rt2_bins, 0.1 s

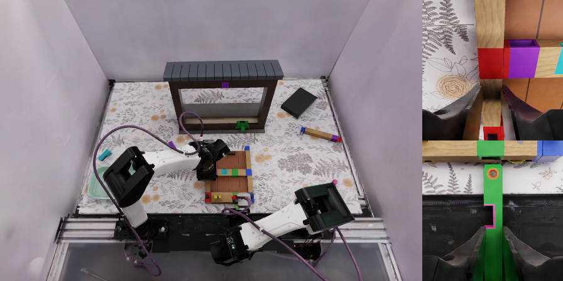R 24 -54 36, 71 -1 -70, -1 -100 0, 18. L 195 58 27, 26 -3 -97, -1 -100 3, 20. Camera -179 23 949, 51 2 -86, 0 -100 -2

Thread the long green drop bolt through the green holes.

0 129 128 128 128 129 128 255 128 128 128 128 128 129 255
